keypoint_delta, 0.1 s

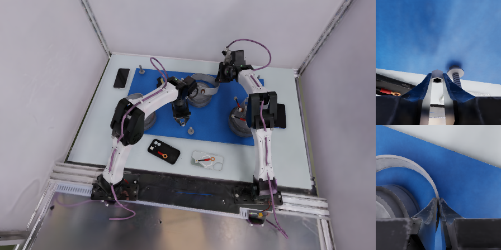R 151 877 745, -43 69 59, 90 34 26, 5. L -36 874 479, 3 100 6, 99 -4 16, 15. Camera 937, -1 88 47, 100 1 0

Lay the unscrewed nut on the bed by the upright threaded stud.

R500500500505501501496498499 L499524502479502487509499491
